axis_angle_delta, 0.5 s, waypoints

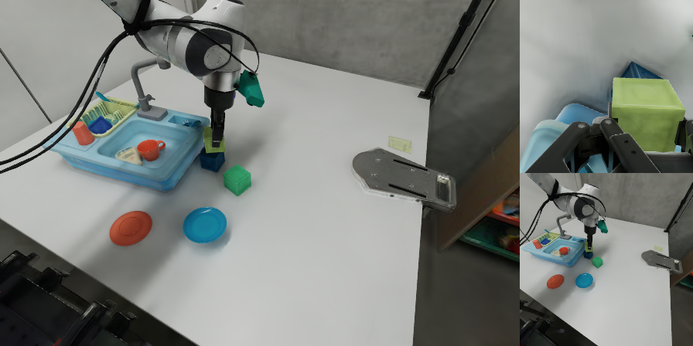R 680 -11 91, -9 14 -99, -83 -55 0, 48. Camera 213 -362 559, 62 28 -73, 43 -90 2

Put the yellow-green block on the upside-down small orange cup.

position: -7.7 2.8 11.0; rotation: 0.29 0.89 -0.36 0.6; gripper: 0.9
